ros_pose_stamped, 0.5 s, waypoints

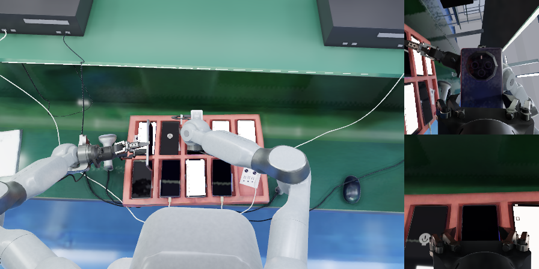R 674 1 57, 50 6 -87, 8 -100 -3, 81. L 495 151 253, 19 -98 5, -17 2 99, 78. Camera -6 -39 1314, 47 0 -88, 4 -100 1
right_pose: {position: {x: 0.6742, y: 0.0010, z: 0.0570}, orientation: {x: -0.965, y: -0.033, z: -0.259, w: 0.022}}
right_gripper: {position: 0.0811}
left_pose: {position: {x: 0.4947, y: 0.1512, z: 0.2535}, orientation: {x: 0.690, y: 0.008, z: 0.127, w: 0.713}}
left_gripper: {position: 0.0777}

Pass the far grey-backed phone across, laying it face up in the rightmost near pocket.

right_pose: {position: {x: 0.6292, y: 0.0199, z: 0.1622}, orientation: {x: -0.934, y: -0.063, z: -0.178, w: 0.304}}
right_gripper: {position: 0.0891}
left_pose: {position: {x: 0.4947, y: 0.1512, z: 0.2535}, orientation: {x: 0.689, y: 0.007, z: 0.127, w: 0.713}}
left_gripper: {position: 0.0369}
